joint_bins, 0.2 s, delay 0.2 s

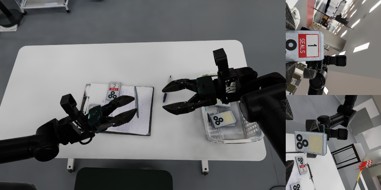R joints -42 -74 53 -90 -67 10 79, 386 -225 258, -10 97 -23, 92 1 -39, 71. L joints -44 39 -91 -102 75 -29 -15, 378 -137 233, 32 -93 20, -85 -19 49, 57. Camera 133 -214 858, 41 8 -91, 3 -100 -7

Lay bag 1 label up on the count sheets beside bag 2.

122 129 129 132 143 131 131 195 123 134 128 121 132 137 139 113
